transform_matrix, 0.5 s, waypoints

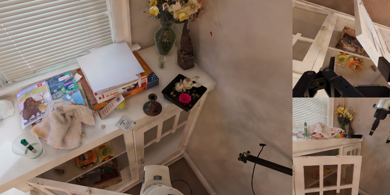R 405 -90 456, 31 -9 -95, -2 99 -10, 73. Camera 307 4 1153, 45 -43 -78, -69 -72 1
matrix: -0.951 -0.020 0.309 0.405 -0.049 0.995 -0.087 -0.090 -0.306 -0.098 -0.947 0.456; gripper: 0.073

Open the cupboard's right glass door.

matrix: -0.869 0.295 0.397 0.544 0.231 0.952 -0.203 -0.233 -0.438 -0.085 -0.895 0.354; gripper: 0.074
